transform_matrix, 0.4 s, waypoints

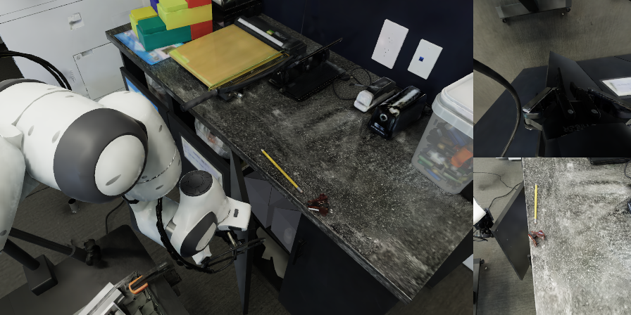R 543 161 -145, 22 -2 -97, 8 100 0, 30. Camera 275 -223 763, 39 52 -76, 80 -60 0
matrix: -0.972 0.080 0.222 0.543 0.078 0.997 -0.018 0.161 -0.223 -0.001 -0.975 -0.145; gripper: 0.030

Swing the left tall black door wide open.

matrix: -0.969 0.153 0.195 0.545 0.150 0.988 -0.032 0.158 -0.198 -0.002 -0.980 -0.047
